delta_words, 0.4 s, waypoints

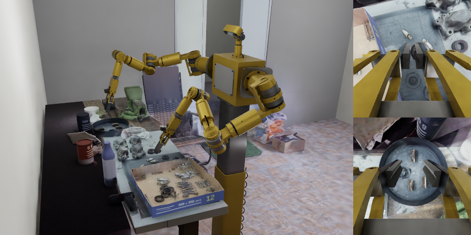R -478 713 2112, -29 95 -11, -35 0 94, 43. L -108 774 1604, -50 86 -2, -6 -1 100, 8. Camera 869, 0 34 94, 100 0 0

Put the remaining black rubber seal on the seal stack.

R right 0 open 1 L right 3 down 13 away 101 ccw 1 close 5
